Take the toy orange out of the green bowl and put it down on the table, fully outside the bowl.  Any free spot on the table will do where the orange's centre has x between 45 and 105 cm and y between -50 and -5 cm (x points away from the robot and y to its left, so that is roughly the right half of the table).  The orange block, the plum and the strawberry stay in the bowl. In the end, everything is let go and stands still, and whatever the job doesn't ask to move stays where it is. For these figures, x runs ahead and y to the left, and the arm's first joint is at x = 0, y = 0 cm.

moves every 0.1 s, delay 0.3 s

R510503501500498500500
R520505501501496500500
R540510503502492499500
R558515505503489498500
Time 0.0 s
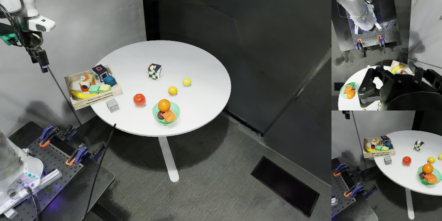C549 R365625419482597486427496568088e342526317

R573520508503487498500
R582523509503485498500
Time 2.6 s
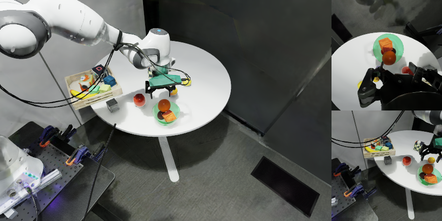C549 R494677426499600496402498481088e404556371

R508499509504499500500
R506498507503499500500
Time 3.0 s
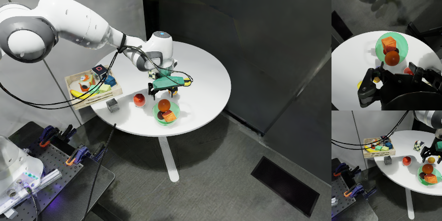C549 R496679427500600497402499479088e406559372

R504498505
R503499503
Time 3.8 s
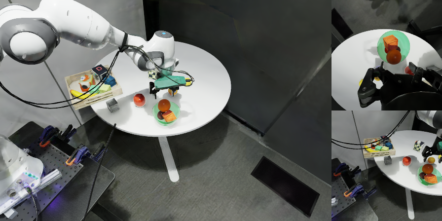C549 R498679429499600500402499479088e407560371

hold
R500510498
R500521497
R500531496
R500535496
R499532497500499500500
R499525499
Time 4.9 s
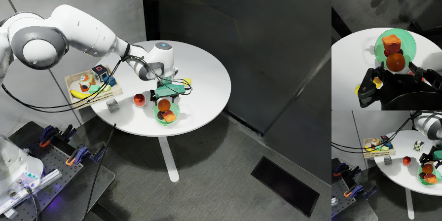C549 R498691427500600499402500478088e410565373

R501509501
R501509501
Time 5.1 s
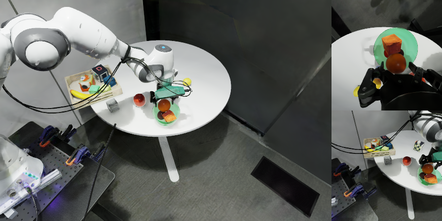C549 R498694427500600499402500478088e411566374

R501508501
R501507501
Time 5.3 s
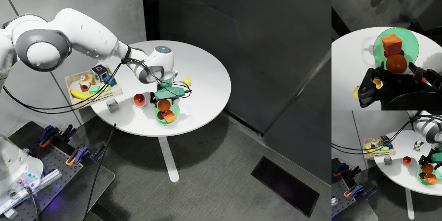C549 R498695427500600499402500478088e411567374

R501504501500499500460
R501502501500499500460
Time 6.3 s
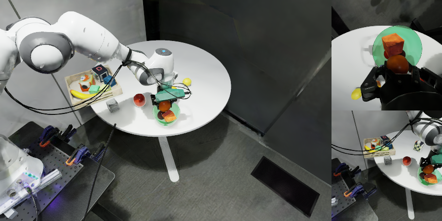C549 R498697428500600500403500478069e412569374

R500500500
R500500500
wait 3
R500493499
R500485499
R499470501
R498455502
R490440517
R482432530500500501490
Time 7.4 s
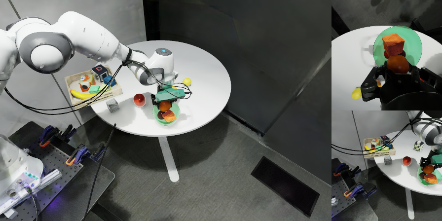C549 R499697428500600500402500478069e412569374

R473445550
R468463563
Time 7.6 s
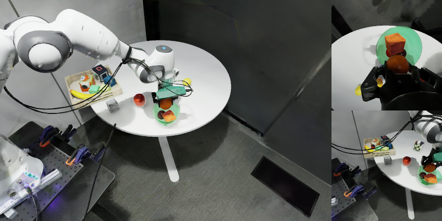C549 R500692430502600501403502478069e411567374

R467490569498502500490
R470510571497502499490
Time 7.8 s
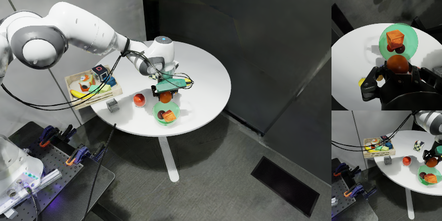C549 R499683435502600503403502476069e409564374

R477532565497502499490
R483547561496502499490
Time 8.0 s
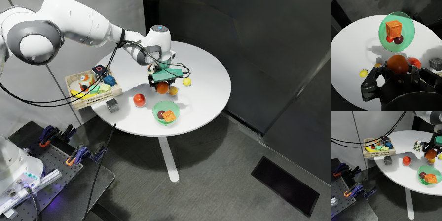C549 R494677446501600505403502476069e406563376

R490556548496502498490
R495558539496502498490
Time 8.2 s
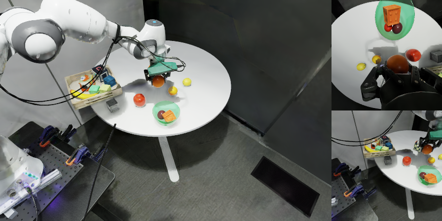C549 R488678458501600506403503476069e405566380

R500553527497502498490
R504546520497503497490
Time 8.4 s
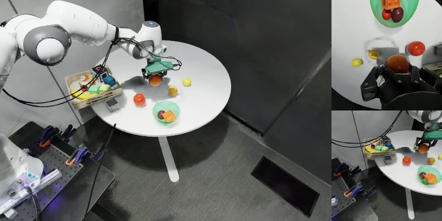C549 R484685467501600506403502476069e405573385

R506536513498503497490
R506528510498502496490
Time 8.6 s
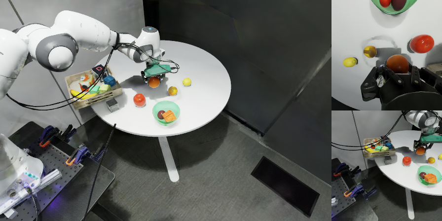C549 R482694472500600506403502476069e406581388

R506519507498502496490
R505513506498501496490
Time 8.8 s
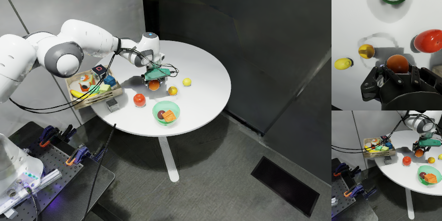C549 R482702475500600505403501476069e407588390

R504507505498501497490
R503504505498501497490
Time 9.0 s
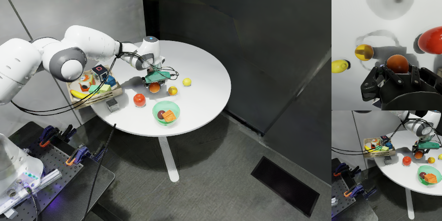C549 R482707475500600505403501476069e407593391

R502501504498501497490
R502499503498502497490
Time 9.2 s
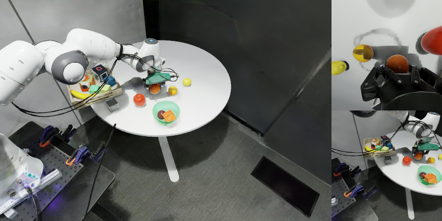C549 R482709476500600505403502476069e407595391

R501498502498502497490
R501498501497502497490
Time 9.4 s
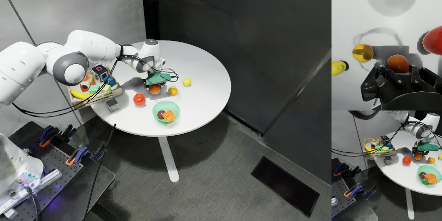C549 R483710476501600506403502476069e407597391

R501498501497501497490
R500498501498501498490
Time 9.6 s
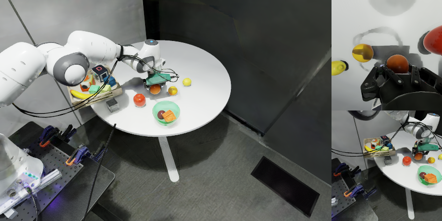C549 R483710476501600506403502477069e407597391

hold
hold
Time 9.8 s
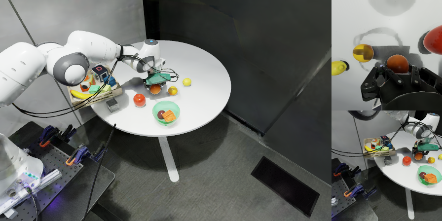C549 R483710477501600505403503477069e407597392

R501500497
R502500497
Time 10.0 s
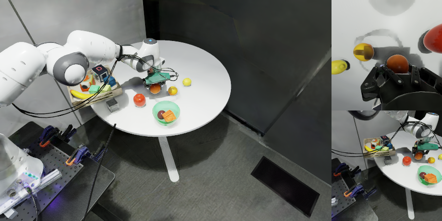C549 R483710477503600505403504477069e407597392

R501500498
hold
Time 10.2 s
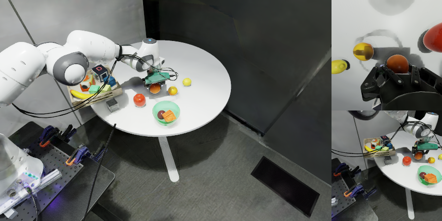C549 R483710477503600504403504478069e407597392

hold
hold
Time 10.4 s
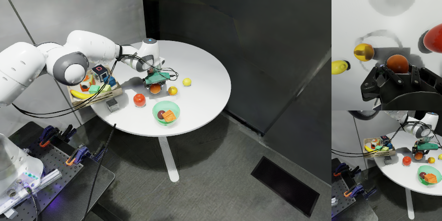C549 R483710477503600504403504478069e407597392

hold
hold
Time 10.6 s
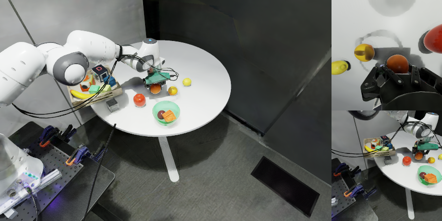C549 R483710477503600504403504478069e407597392

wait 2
R500500500500500500520
R500500500500500500520
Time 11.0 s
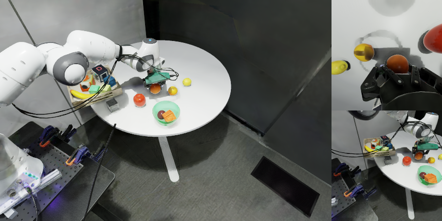C549 R483710477503600504403504478069e407597392

R499497500500500500520
R499495500500500500512
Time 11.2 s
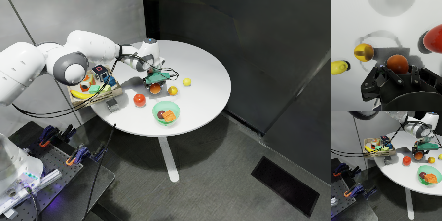C549 R483710477503600504403504478069e407597392

R499484499
R498473498
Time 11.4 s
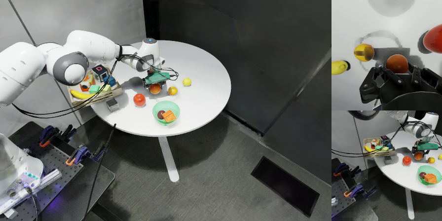C549 R483710477503600504403504478081e407597392

R497457497
R495443494
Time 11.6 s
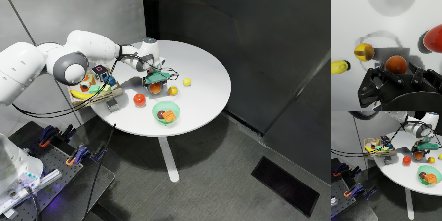C549 R483709477503600504403504478089e407597392

R492439492
R490441489
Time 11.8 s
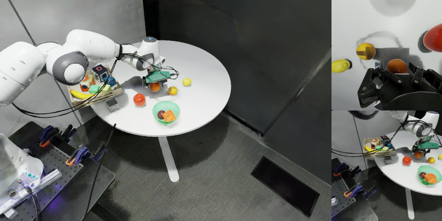C549 R484707478504600504403505478089e407596392

R489453487
R488465487
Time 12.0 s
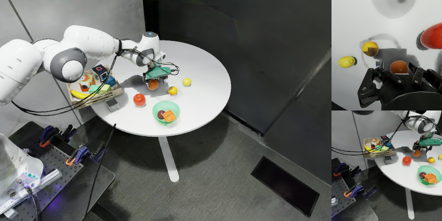C549 R485699479504600505403505478089e406592392

R489480487
R490491488
